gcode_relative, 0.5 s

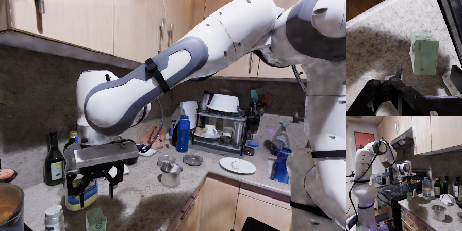R 497 254 152, -2 -1 -100, 32 95 -2, 72. Camera 96 488 470, 57 -81 -16, -81 -58 7

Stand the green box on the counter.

G91 G1 X3.1 Y-0.2 Z-50.2 A0.0 B0.0 C0.0 S71.5
